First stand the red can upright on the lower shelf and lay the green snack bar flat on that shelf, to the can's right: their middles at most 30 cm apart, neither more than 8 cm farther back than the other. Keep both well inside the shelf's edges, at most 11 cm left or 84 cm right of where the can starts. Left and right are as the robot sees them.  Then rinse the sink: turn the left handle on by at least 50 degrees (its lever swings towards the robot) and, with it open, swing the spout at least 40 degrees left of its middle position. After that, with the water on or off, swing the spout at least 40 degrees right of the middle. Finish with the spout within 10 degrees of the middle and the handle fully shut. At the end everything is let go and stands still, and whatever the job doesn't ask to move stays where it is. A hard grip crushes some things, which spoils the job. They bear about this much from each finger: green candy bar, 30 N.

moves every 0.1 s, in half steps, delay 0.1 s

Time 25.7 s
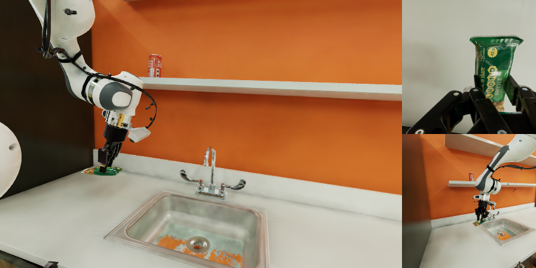C510 R416569422472596501499501400035e425442322

R502500503
R501500504
R499500506
R499500506
R499500506
R499502506
R500502503
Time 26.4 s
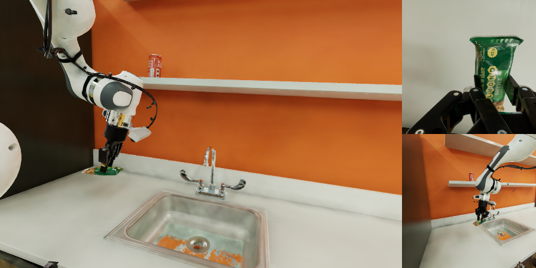C510 R417569422472596501499500400035e425442322

R500504503
hold
hold
hold
hold
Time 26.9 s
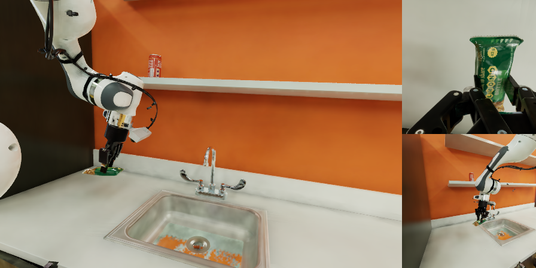C510 R417570423472596500499500400035e425442323

hold
R507488499500508500500
R516476498500516503500
R530452497501532504500
R542430492502544506500
R551406488503558508500
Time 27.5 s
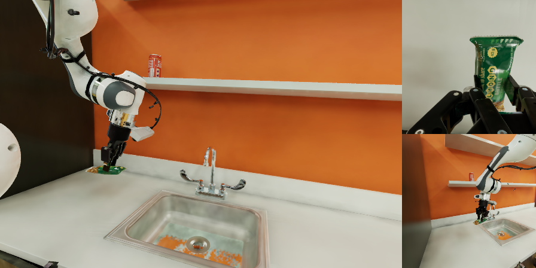C510 R420568424473596502489499401035e425442322

R555392482505566509500
R556386477506572511500
R555386470506574511500
R554390468506574511500
R552392469507574509500
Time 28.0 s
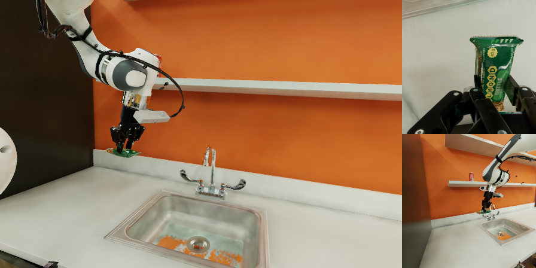C510 R433549425473595515450500414035e426439309

R554396468507574509500
R555398470509574508500
R559400469509574505500
R561400470508574504500
R560402473508574501500
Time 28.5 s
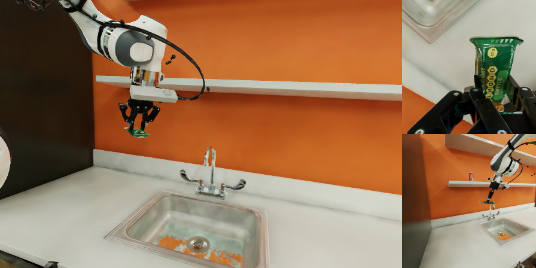C510 R446529424479593531416499446035e424438294

R560402476508572501500
R560404479510572500500
R560402483510574500500
R561390487512574499500
R564376491510572497500
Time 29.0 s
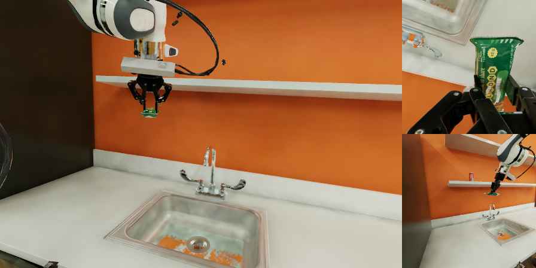C510 R459511420495591541400499491035e418439284

R553354496508560497500
R542336498506550498500
R527322505504532499500
R514316512502518499500
R515336542500508500500
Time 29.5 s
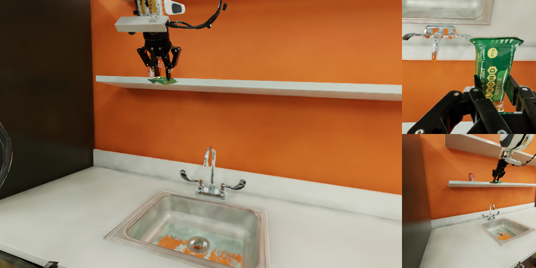C510 R469482419511589544403500524035e414439282

R521358575
R533414617
R544462646
R547502661
R547520661
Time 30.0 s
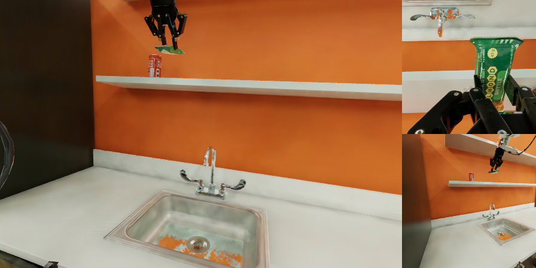C510 R473460430513588545404500527035e420438294

R544524656
R541518653
R536514650
R533512649
R525520633
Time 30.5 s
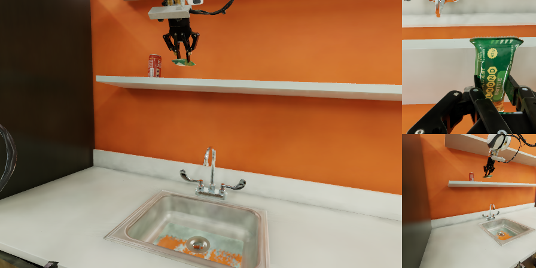C510 R482465455513589543404500528035e432441318

R520528619
R509536587
R498540560
R491536537
R487528525
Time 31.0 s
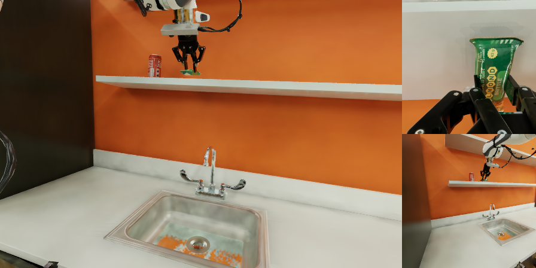C510 R487472470512590542404500528035e439449334

R484522522
R484524518
R482522516
R483518514
R481512512
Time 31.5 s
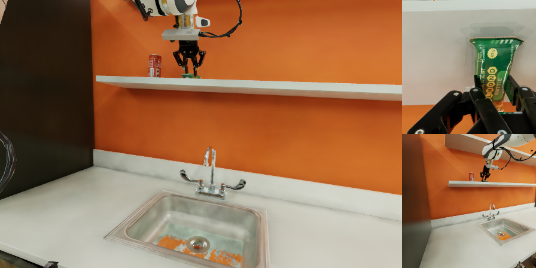C510 R488475471512590542404500528035e440449335

R481508512
R481506512504498499530
R483506511504498499530
R483506508503498498528
R488506501502498499518
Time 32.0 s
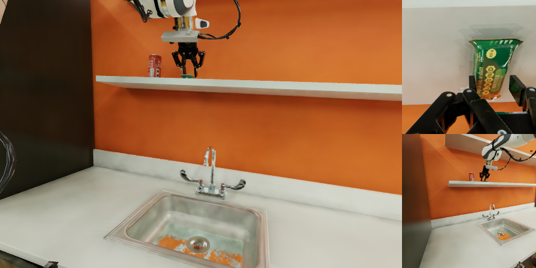C510 R487476473512589543404499527052e440449335

R493502495500500500508
R499498493
R502496493
R502498496
R503500498
